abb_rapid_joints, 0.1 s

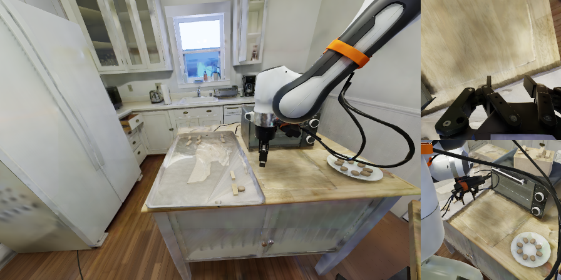R joints -11 16 16 -130 -12 144 -17, 522 48 79, -2 -2 -100, -52 85 -1, 59. Camera 298 483 428, 71 -53 -47, -63 -78 -7
MoveAbsJ [-10.8,16.0,15.7,-130.4,-11.9,144.0,-16.8], vmax, fine, tool0;
g_MoveTo 58.8;

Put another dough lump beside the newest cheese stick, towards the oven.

MoveAbsJ [-13.9,11.5,14.2,-136.9,-7.5,147.9,-14.0], vmax, fine, tool0;
g_MoveTo 59.1;
